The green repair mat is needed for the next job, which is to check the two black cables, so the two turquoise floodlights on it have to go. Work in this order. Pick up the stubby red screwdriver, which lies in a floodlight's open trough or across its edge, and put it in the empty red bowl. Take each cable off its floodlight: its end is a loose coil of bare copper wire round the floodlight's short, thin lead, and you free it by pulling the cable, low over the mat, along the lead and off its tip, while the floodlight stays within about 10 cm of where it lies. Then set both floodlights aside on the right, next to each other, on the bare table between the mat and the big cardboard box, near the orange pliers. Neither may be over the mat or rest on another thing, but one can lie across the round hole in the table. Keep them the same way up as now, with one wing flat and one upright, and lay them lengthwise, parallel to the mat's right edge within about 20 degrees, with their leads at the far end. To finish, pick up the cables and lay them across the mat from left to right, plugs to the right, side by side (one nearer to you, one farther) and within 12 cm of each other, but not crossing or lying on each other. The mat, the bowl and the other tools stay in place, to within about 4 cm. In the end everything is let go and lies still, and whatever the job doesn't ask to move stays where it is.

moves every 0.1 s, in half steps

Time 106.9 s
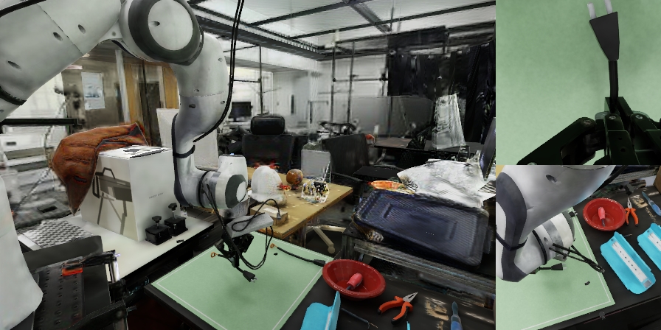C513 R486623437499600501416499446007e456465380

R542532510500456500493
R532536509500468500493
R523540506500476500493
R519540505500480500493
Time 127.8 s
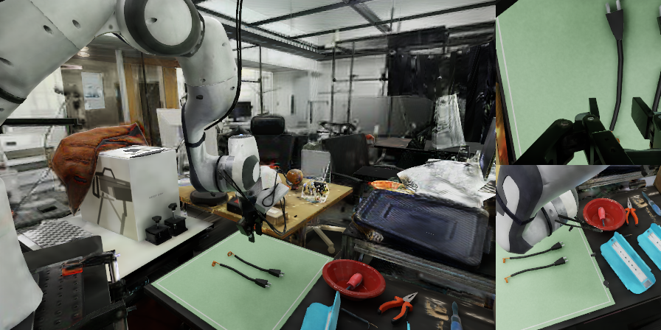C513 R503606452510598515438518423039e457462375

R489432482492498503500
R489464483493498505500
R490490487493498505500
R493502491495498505500
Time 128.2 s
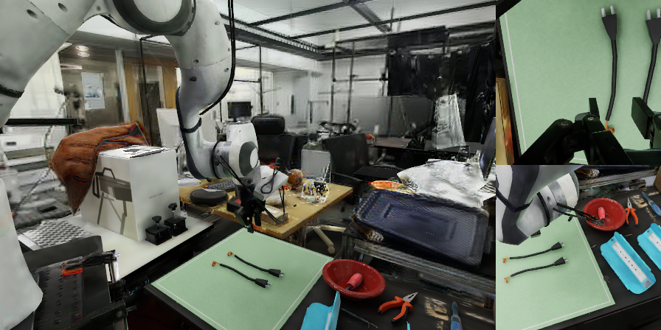C513 R502599451510598514438517423039e454455372

R495504495497498505500
R497504496
hold
hold
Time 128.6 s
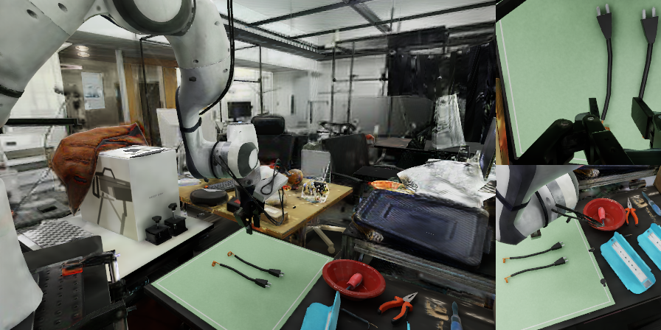C513 R501600450508599513439515422039e454455372

R502498502
R505498503
R507498503
R507498503
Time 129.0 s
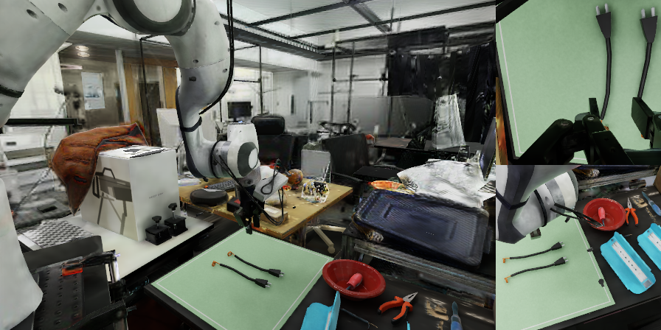C513 R501600450508599513439515422039e454455372

R505500503
hold
hold
hold
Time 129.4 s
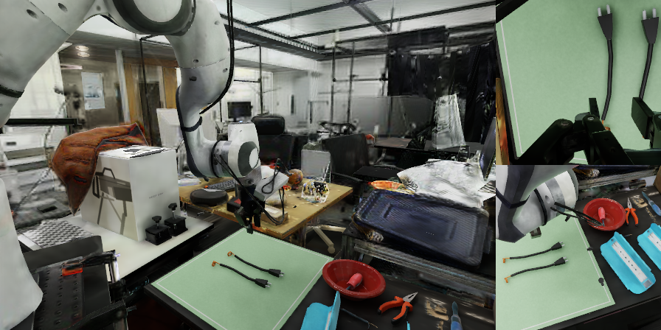C513 R501599450508599513439515422039e454455372

hold
hold
hold
hold
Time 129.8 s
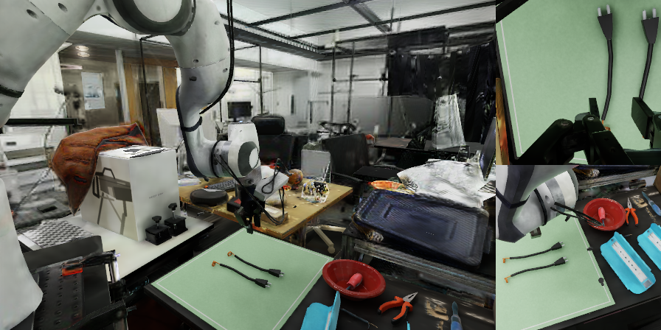C513 R501599450508599513439515422039e454455372

hold
hold
hold
hold
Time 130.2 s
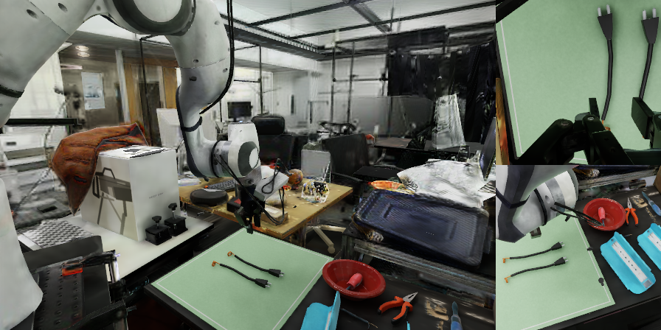C513 R501599450508599513439515422039e454455372

hold
hold
hold
hold
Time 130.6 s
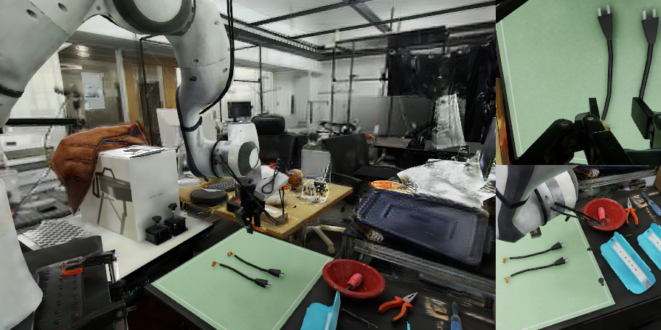C513 R501599450508599513439515422039e454455372

done
